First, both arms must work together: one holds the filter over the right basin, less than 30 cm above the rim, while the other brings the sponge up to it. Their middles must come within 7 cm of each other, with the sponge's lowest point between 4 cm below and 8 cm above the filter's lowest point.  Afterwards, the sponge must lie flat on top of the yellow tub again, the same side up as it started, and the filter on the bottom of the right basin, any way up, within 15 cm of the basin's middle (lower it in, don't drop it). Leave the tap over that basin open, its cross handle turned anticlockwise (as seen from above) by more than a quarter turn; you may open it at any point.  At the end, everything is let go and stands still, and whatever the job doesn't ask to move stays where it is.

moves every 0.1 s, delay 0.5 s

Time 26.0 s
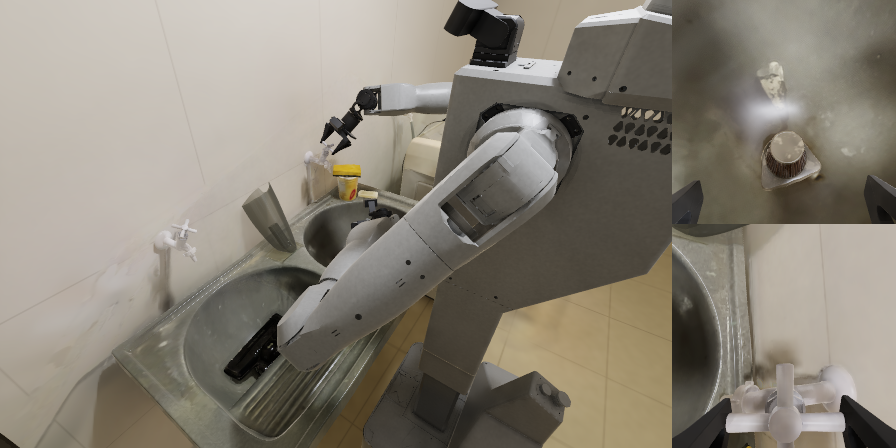C536 R490620537437576483428451549059e633581551 L527676482489571569599500516090e491637345

R500500501508483494490e481502500
R500500501508483494490
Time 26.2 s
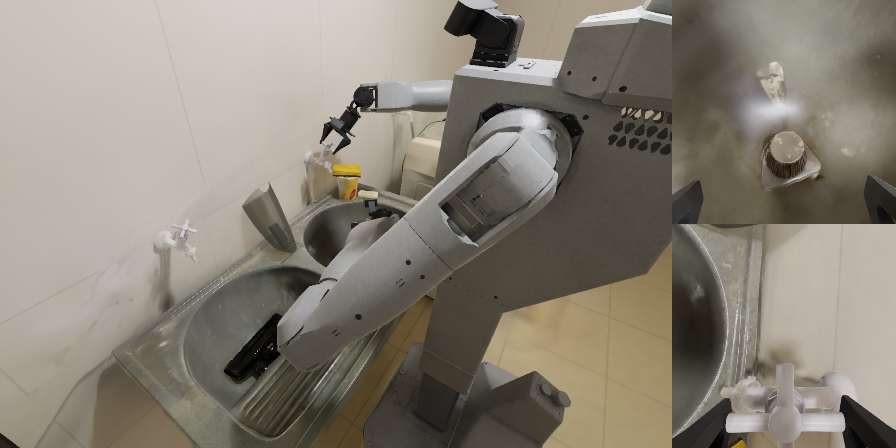C536 R490620537443579480420452537059e630580552 L527676482489571569599500516090e491637345

R500500501508482494490
R500500500508482493490
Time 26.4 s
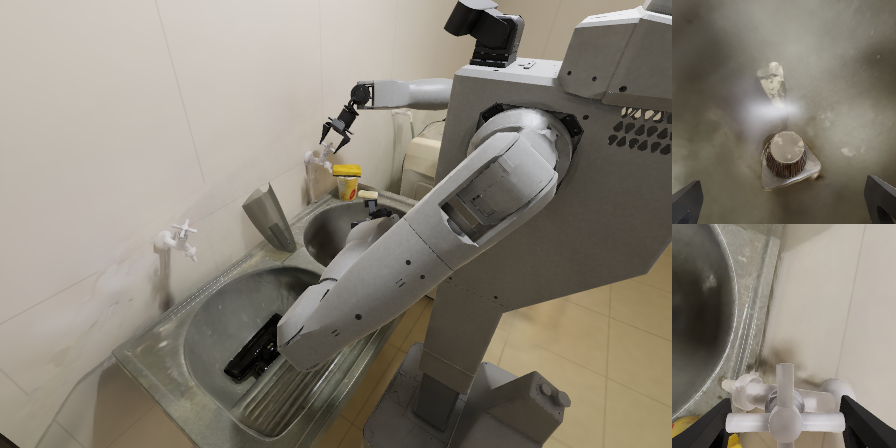C536 R490620537449583477415454525059e627579552 L527676482489571569599500516090e491637345

R500500501508482494490
R500500501508483494490
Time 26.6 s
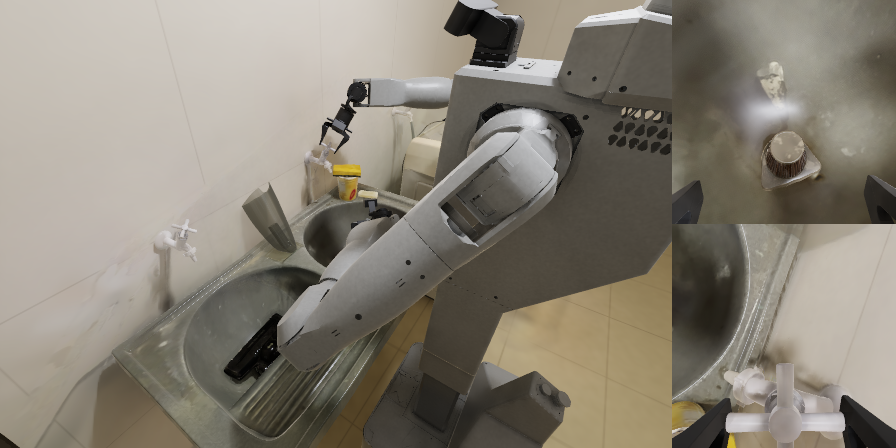C536 R491620537455586477411457513059e623579552 L527676482489571569599500516090e491637345

R499500500506487495490
R499500501505490497490
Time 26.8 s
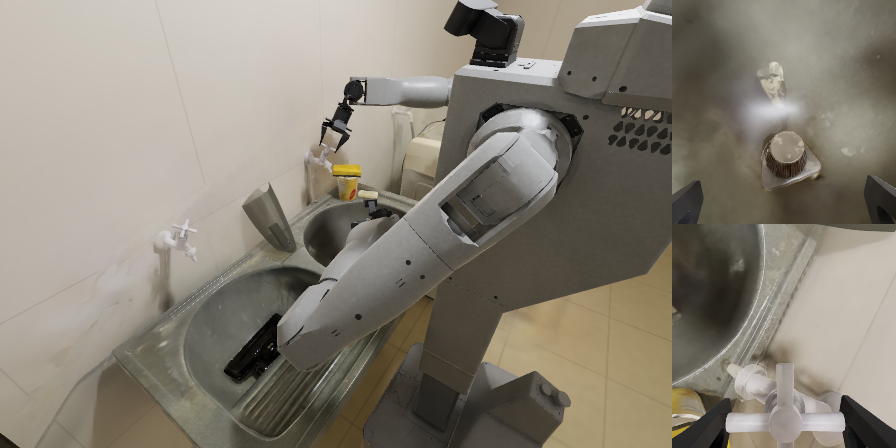C536 R491620537462589476408461500059e620578552 L527676482489571569599500516090e491637345

R499500501503495499532
R499500500502498500532
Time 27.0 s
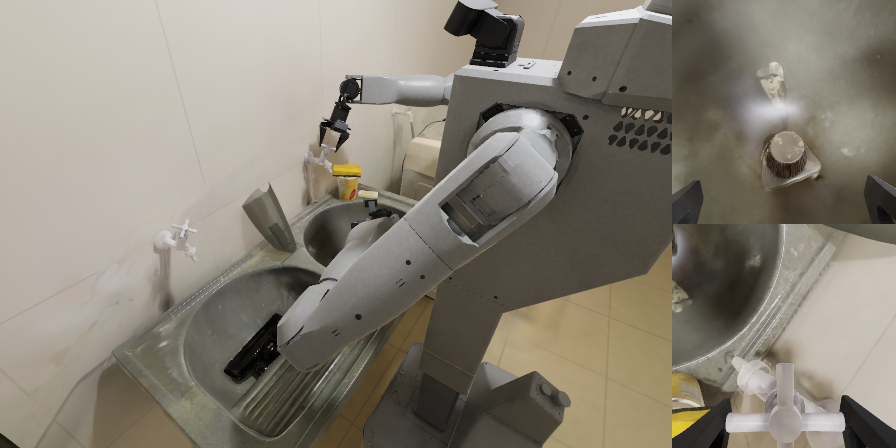C536 R491620537469592476407466487059e616577552 L527676482489571569599500516090e491637345

R500500499500500499523
R500500499500500499505
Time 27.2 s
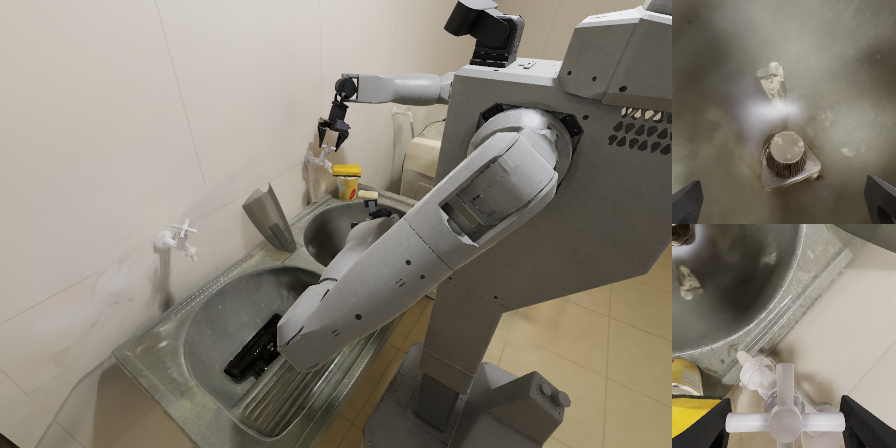C536 R491620537475594478408470476059e613577552 L527676482489571569599500516090e491637345

hold
hold
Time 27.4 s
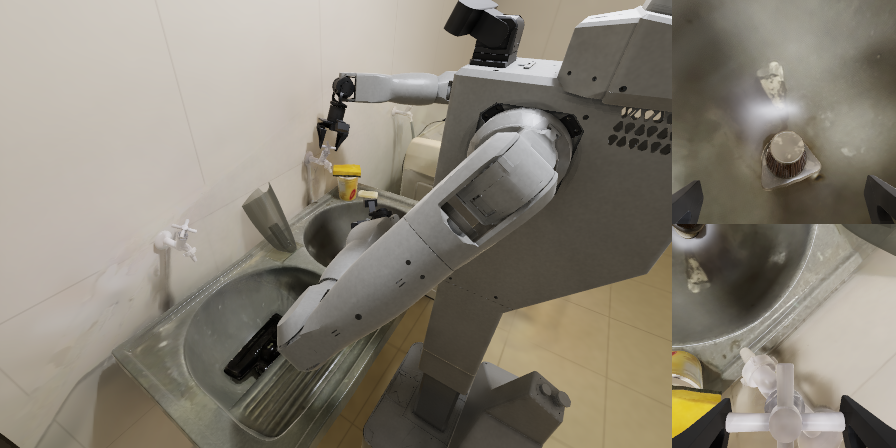C536 R491620537477595479409471472067e612576552 L527676482489571569599500516090e491637345

hold
hold
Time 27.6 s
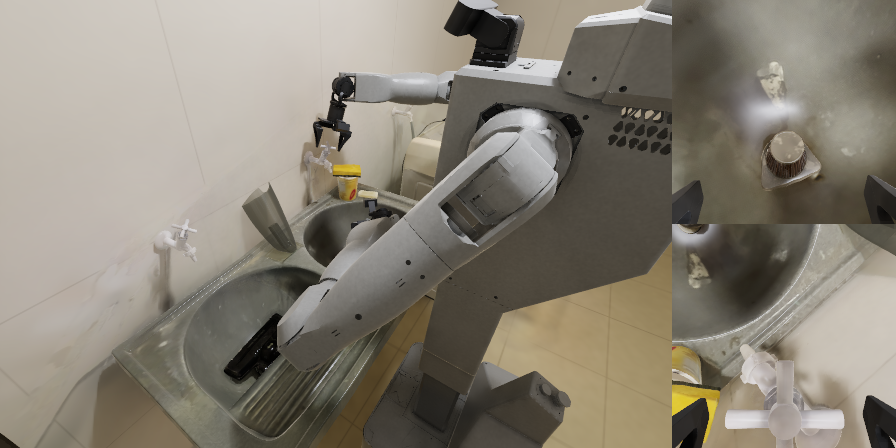C536 R491620537477595479409471471089e612576552 L527676482489571569599500516090e491637345

hold
hold
